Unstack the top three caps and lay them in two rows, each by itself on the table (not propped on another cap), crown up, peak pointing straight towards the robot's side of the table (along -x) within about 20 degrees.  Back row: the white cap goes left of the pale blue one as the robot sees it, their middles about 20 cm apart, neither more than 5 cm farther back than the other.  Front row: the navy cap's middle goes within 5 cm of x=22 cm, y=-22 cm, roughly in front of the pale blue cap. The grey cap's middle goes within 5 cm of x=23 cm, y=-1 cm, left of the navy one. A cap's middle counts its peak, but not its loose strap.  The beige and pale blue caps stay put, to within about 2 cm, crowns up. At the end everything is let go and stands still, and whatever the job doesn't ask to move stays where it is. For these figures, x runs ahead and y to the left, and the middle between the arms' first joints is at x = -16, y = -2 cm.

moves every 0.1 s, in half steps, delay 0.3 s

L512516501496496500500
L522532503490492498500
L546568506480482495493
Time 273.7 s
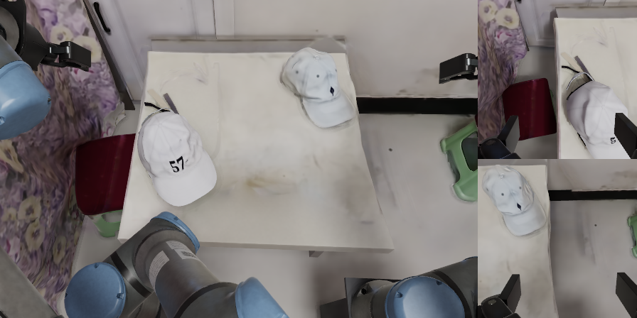C563 R604620350502589545600499497088 L422618357500587549600501499087

L560590507474474493493
L580614508468468492487
L584620508464466492493
L590626510462466490488
L588628510462466490493
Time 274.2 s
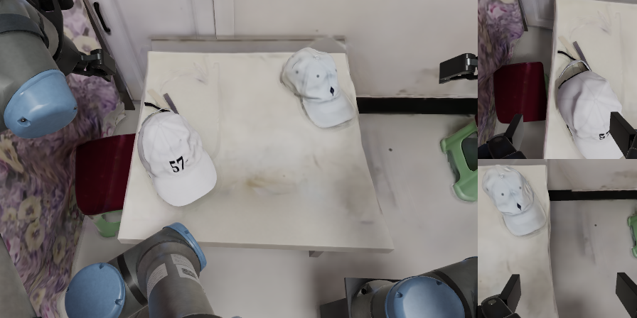C563 R604620350502589545600499497088 L430630358498593537599498511080

L582618510466468492489
L576608508468470492495
L556578507478478495493
L540556504484484495500
L518526503494492500500
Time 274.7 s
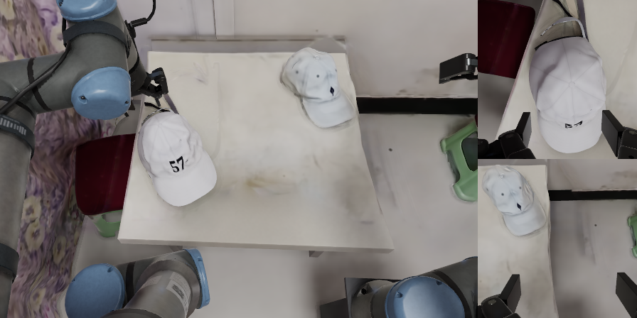C563 R604620350502589545600499497088 L449658360498600509593498537065

L508512500
hold
hold
hold
hold
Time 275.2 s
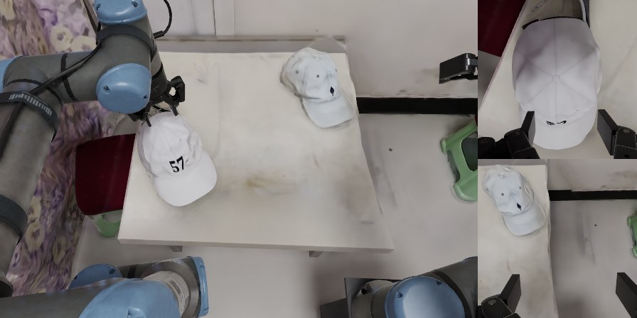C563 R604620350502589545600499497088 L456667361500600500589500546061

L494514508500500500495
L485528513500500498495
L475558521498500498486
L471576523498498498491
L479580517500498500489
L488568509
L498548504500500500460
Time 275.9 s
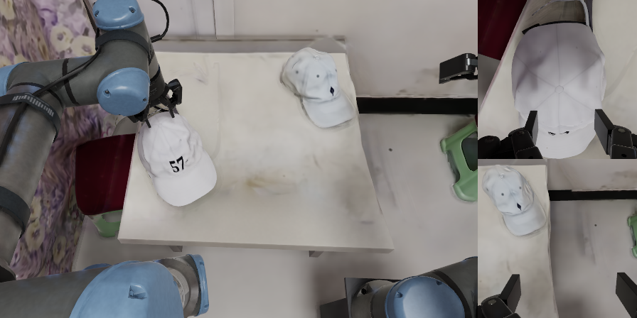C563 R604620350502589545600499497088 L453674363500600500589500546051

L498538502498500500460
L500518500500500500460
L500510500500500500471
L500500500500500500483
L500500500500500500483
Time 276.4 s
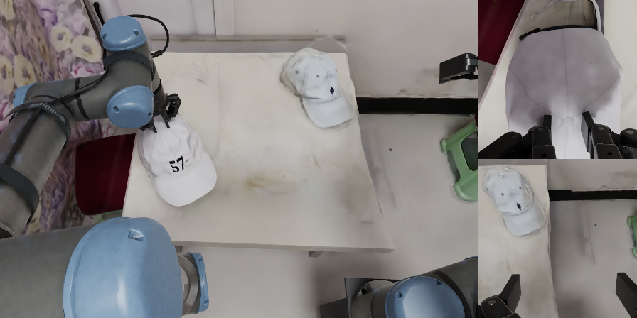C563 R604620350502589545600499497088 L451686365500600500589500547023

L500500500500500500483
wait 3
L500482500
L500464500
L500422500
L500396502
L498376502
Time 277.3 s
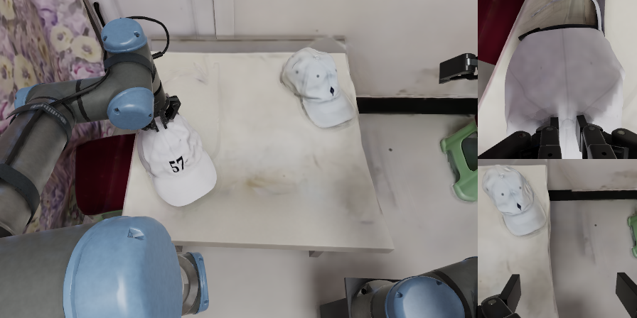C563 R604620350502589545600499497088 L451685365500600500589500547017

L498380502
L498406500
L498434500
L498470500
L498486500
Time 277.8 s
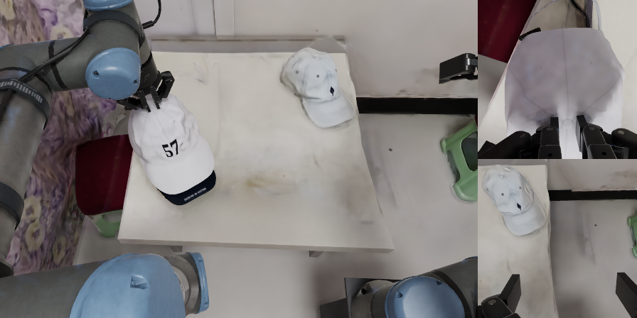C563 R604620350502589545600499497088 L451662365500600500589500546017

hold
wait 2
L511502517500504500490
L524502531
L555506567500512500490
L572508588500514500490
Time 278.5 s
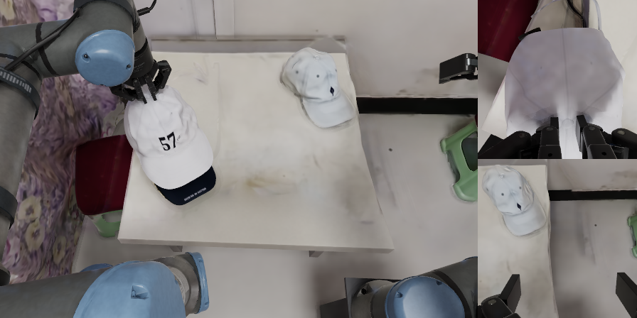C563 R604620350502589545600499497088 L451656365500600500589500546017

L591512611500520500490
L596512615500520500490
L602514621500522500490
L600514621500522500490
L600514621500520500490
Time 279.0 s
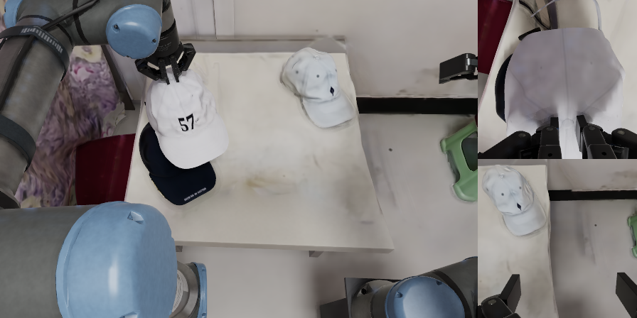C563 R604620350502589545600499497088 L465658382500600500593500537017

L600514621500520500490
L600516619500520500490
L600516619500522500490
L595524611500522500490
L587534604500522500490
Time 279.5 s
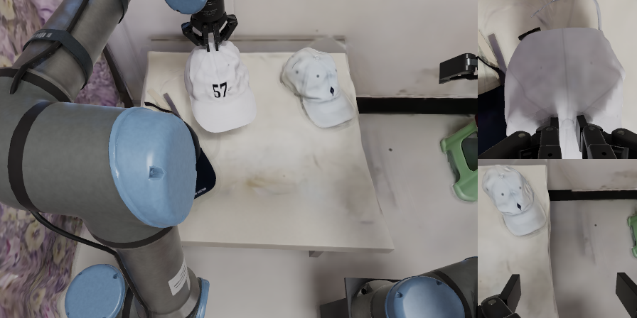C563 R604620350502589545600499497088 L487661410500600500598500521017

L562572573500514500490
L542600548500508500490
L519622517
L510620506
L502596498
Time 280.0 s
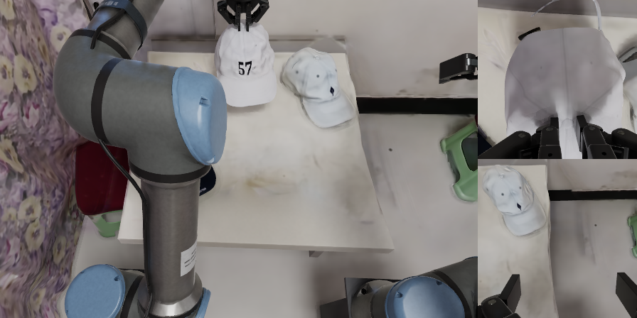C563 R604620350502589545600499497088 L506670432500600500600500507017

L502568500
L502544500
L502540498
L502524498498500500527
L502512498498500500527
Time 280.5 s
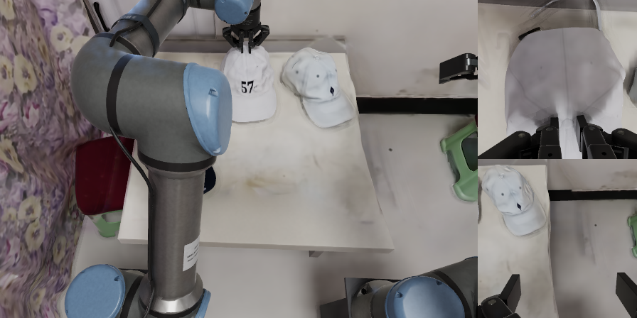C563 R604620350502589545600499497088 L507691434500600500600500506017

L502502500500500500527
L502502500500500500518
L502500500500500500506
hold
hold
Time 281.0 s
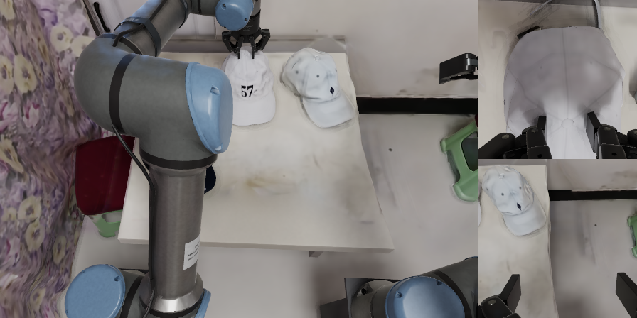C563 R604620350502589545600499497088 L507695434500600500600500506040

hold
L500482500
L500462500
L496424496
L494396492
L479396471502496500506
L464410452502492500506
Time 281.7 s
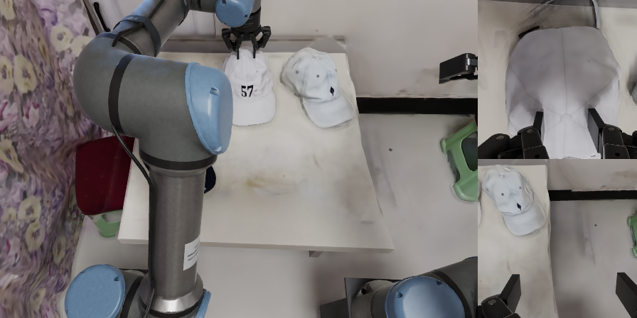C563 R604620350502589545600499497088 L507691433500600499600500506043

L440446419500486500508
L429470400500482500500
L416494384500480500500
L414500380502480500500
L410504375500480500500
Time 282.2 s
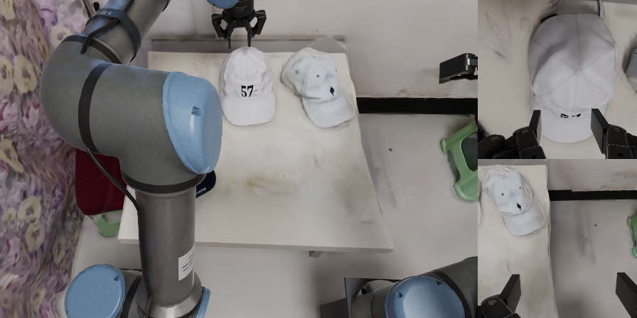C563 R604620350502589545600499497088 L500673423500600499599500512050

L410504375500480500500
L410506375500480500506
L410506375502480500506
L410504375502478500507
L410504375500478500500
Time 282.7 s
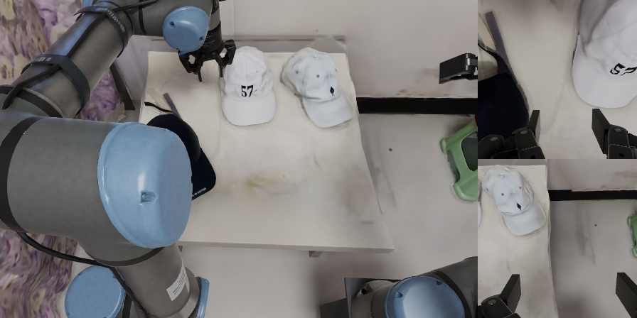C563 R604620350502589545600499497088 L481674395500600499596500527051

L418506384500480500500
L423506392500484500500
L444504421500488500500
L459502444500492500500
L481500475
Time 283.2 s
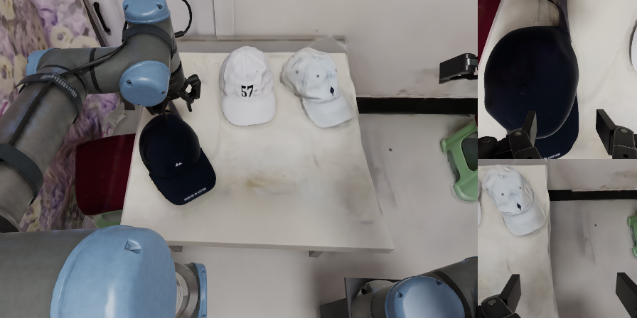C563 R604620350502589545600499497088 L462676367500600500591500542058

L491500488
hold
hold
hold
L491510512
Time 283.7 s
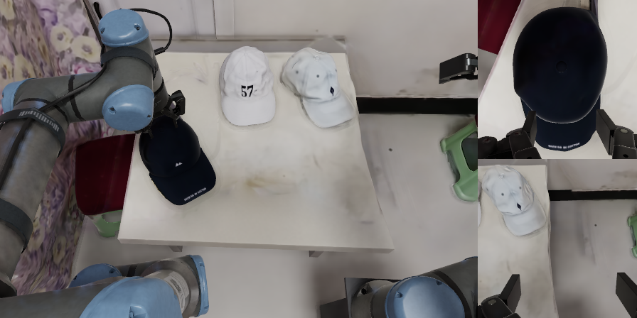C563 R604620350502589545600499497088 L455676358500600500589500546058

L483522523
L472550541500498502489
L468568546500498502489
L474574535500498500487
L485566519
L496550506500500500460
L498538504500500500460
L500520500500500500460
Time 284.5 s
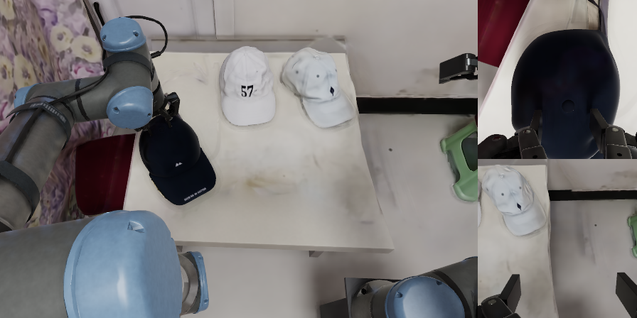C563 R604620350502589545600499497088 L450688366500600500588500547046

L502508500500500500471
L500502500500500500483
L500500500500500500483
L500500500500500500483
hold
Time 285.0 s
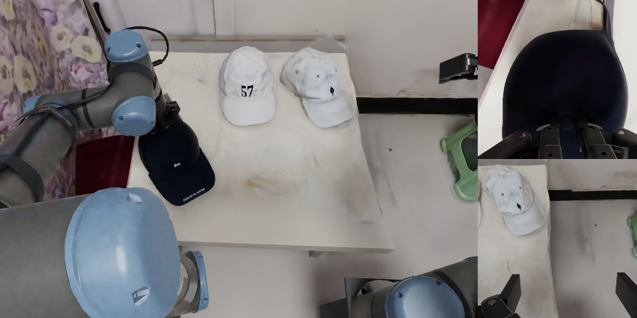C563 R604620350502589545600499497088 L449694366500600500588500547017

L500482500
L500464500
L500422502
L500396502
L500376502
L500380500
L500406500
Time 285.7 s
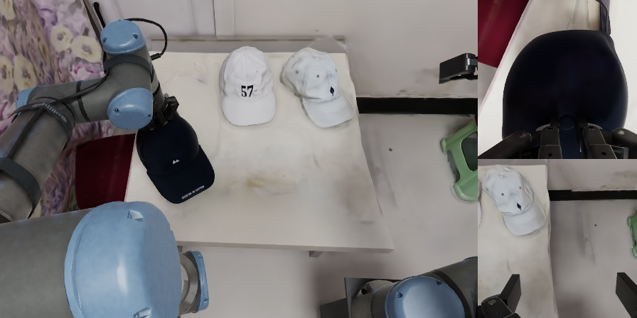C563 R604620350502589545600499497088 L449686366500600500588500547017

L500434500
L500470500
L500484502
hold
hold
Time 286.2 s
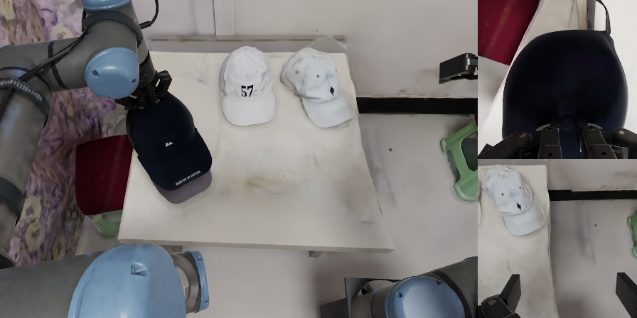C563 R604620350502589545600499497088 L449665366500600500588500547017

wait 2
L522500499500504500490
L544500496500506500490
L592504495500512500490
L625504492500516500490
L655506492500520500490
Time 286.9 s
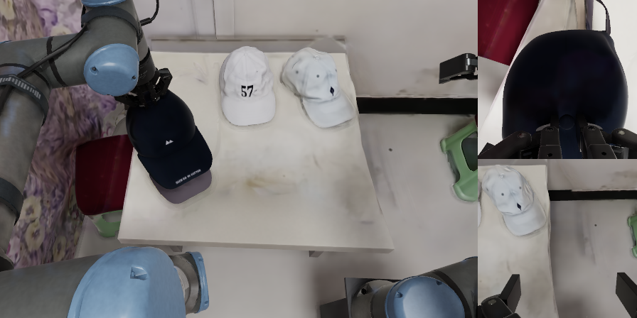C563 R604620350502589545600499497088 L451664366500600500589500546017

L661504490500520500490
L667504490500520500490
L667504490500522500490
L667506490500522500490
L667506490500522500490
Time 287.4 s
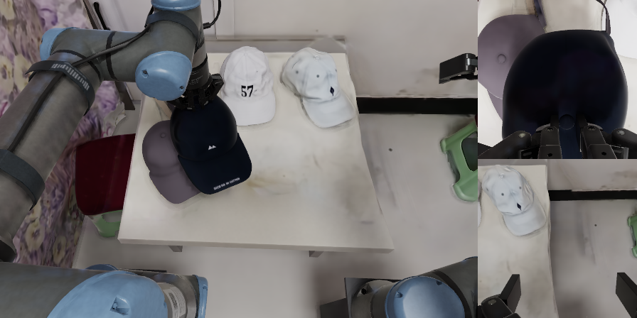C563 R604620350502589545600499497088 L481665364500600500594500534017

L667506490500520500490
L667506490500522500490
L667506490500522500490
L667506488500522500490
L665510488500520500490
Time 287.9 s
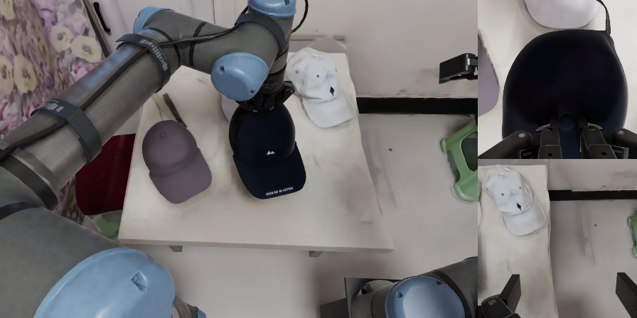C563 R604620350502589545600499497088 L519666362500600500598500518017

L661512490500520500490
L629544492500516500490
L598572493500512500490
L548612496500506500490
L522626497
